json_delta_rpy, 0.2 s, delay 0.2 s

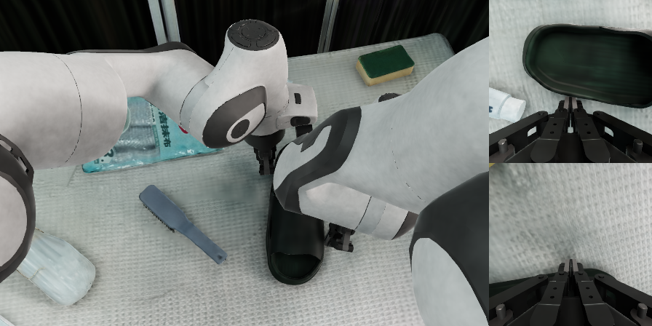R 379 -218 30, -12 16 -98, -95 28 16, 2. L 538 -132 38, -6 -8 -99, -99 13 5, 1. Camera 100 -11 849, 48 -9 -87, -18 -98 0

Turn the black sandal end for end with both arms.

{"right": {"position": {"x": 5.7, "y": 9.5, "z": 0.6}, "rotation": {"roll": -0.2, "pitch": 2.6, "yaw": -7.0}, "grip": 0.01}, "left": {"position": {"x": 7.2, "y": -15.1, "z": 0.3}, "rotation": {"roll": -0.1, "pitch": 0.7, "yaw": -6.4}, "grip": 0.00}}
